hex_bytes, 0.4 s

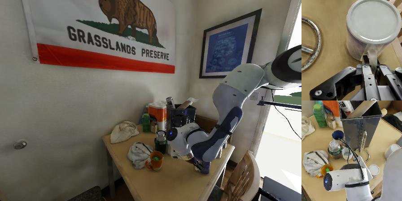R 304 520 498, 58 77 24, 39 -1 -92, 9. Camera 571, 0 21 98, 100 -2 0

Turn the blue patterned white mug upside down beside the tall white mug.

8027FF7F77FC7F1804FFF
